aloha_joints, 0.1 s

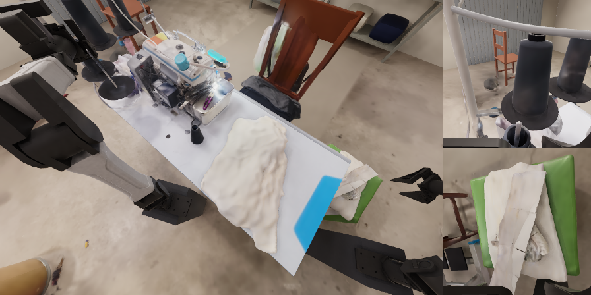R joints -40 136 81 -24 -20 2, 344 -617 -104, 35 14 -92, -59 -73 -34, 74. L joints 50 108 89 10 17 2, 413 811 262, 83 53 -16, 54 -84 1, 70. Camera 33 181 586, 38 10 -92, 26 -96 0
[0.865, 1.883, 1.550, 0.173, 0.294, 0.038, 0.95, -0.706, 2.378, 1.420, -0.420, -0.344, 0.040, 1.00]

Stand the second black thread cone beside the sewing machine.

[0.861, 1.921, 1.511, 0.220, 0.282, 0.044, 0.95, -0.706, 2.378, 1.420, -0.420, -0.344, 0.040, 1.00]
